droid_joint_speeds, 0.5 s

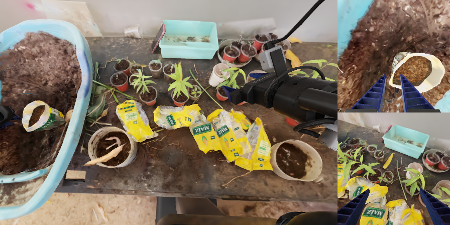R joints -66 -60 28 -134 -59 87 -38, 437 -89 321, 69 34 -64, 44 -90 0, 103. L joints 96 115 71 -53 128 54 87, 323 716 201, 30 24 -92, 67 -74 2, 31. Camera 181 127 732, 33 1 -94, 2 -100 0

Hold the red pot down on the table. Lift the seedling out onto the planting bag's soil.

[0.00, 0.00, 0.00, 0.00, 0.00, 0.00, 0.00, 0.00, -0.40, -0.59, 0.48, -0.99, -0.76, 0.26, -0.44, 0.70]
